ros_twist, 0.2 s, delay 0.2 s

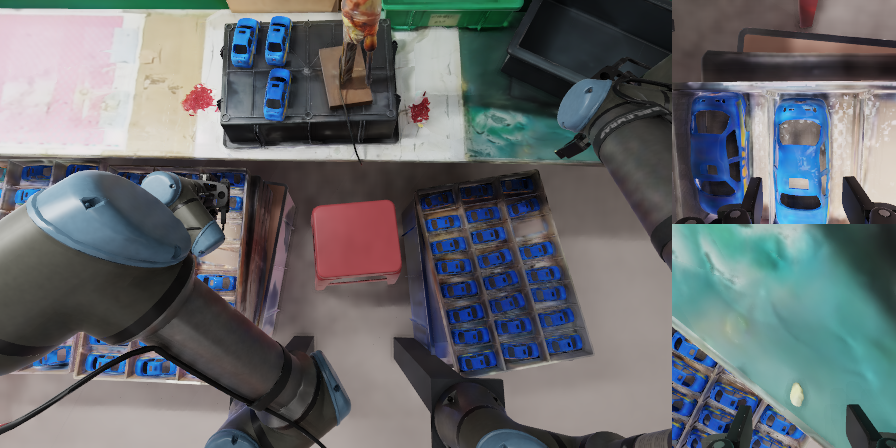R 618 -486 49, 0 0 -100, 64 -77 0, 64. L 527 434 -154, 16 0 -99, -99 1 -16, 56. Camera 292 58 758, 18 2 -98, 1 -100 -2

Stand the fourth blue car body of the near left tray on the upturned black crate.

right_twist: {linear: {x: -0.004, y: -0.005, z: -0.038}, angular: {x: 0.00, y: 0.00, z: 0.00}}
right_gripper: {position: 0.064}
left_twist: {linear: {x: 0.011, y: 0.000, z: -0.076}, angular: {x: 0.00, y: 0.36, z: 0.00}}
left_gripper: {position: 0.056}
